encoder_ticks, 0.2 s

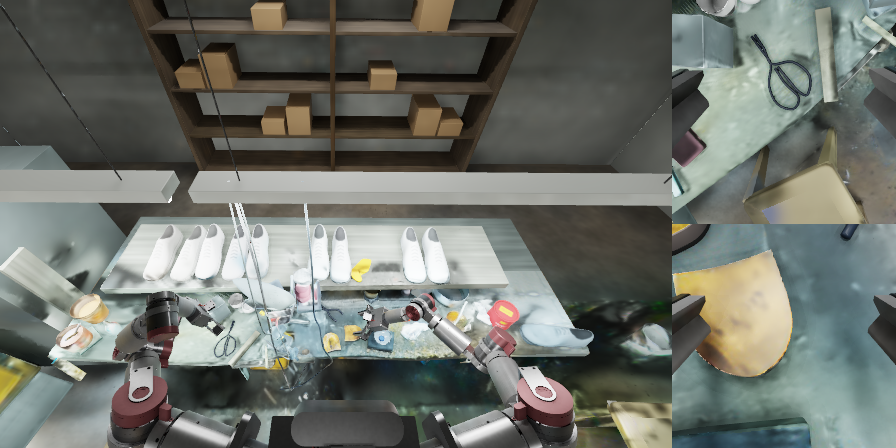R joints 147 -70 -141 -56 71 58 -40, 465 -84 47, 22 53 -82, 96 -28 8, 81. L joints 32 48 -66 -123 -71 129 -29, 370 454 301, 27 -2 -96, -64 -75 -17, 82. Camera -71 21 1292, 68 -1 -73, 0 -100 1
3722,1247,444,1411,2857,2710,1596,81,2409,2595,1302,653,1235,3515,1719,82

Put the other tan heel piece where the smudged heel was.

3737,1239,440,1431,2883,2740,1560,82,2409,2595,1302,653,1235,3515,1719,82
